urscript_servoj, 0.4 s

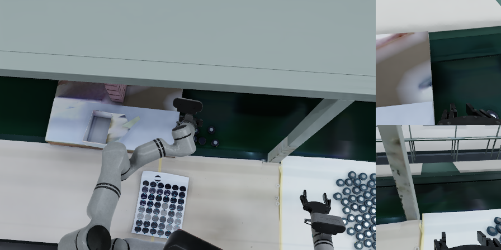R joints -3 120 -61 -96 -126 -62 128, 421 -329 118, 79 21 -58, 26 -97 1, 64. L joints -59 -102 125 53 146 63 -242, 521 184 60, 47 10 -88, 22 -98 0, 26. Camera 112 18 1459, 26 12 -96, 41 -91 0
servoj([-0.0470, 2.0916, -1.0630, -1.6713, -2.2051, -1.0895, 2.2407]) # right
rq_move(0) # right
servoj([-1.0246, -1.7812, 2.1844, 0.9335, 2.5399, 1.0953, -4.2260]) # left
rq_move(154) # left

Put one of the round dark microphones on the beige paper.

servoj([-0.9730, -1.8108, 2.1588, 1.1263, 2.5634, 1.2548, -4.2473]) # left
rq_move(72) # left
